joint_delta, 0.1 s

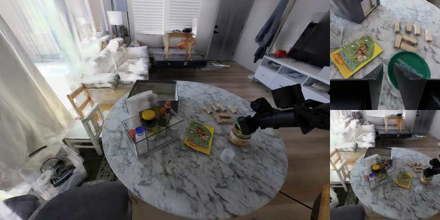R joints -15 111 90 -25 0 0, 514 -135 149, 68 -18 -71, -26 -97 0, 20. Camera 430 393 517, 60 -51 -62, -63 -78 3

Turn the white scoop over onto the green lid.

R504428394613487494516
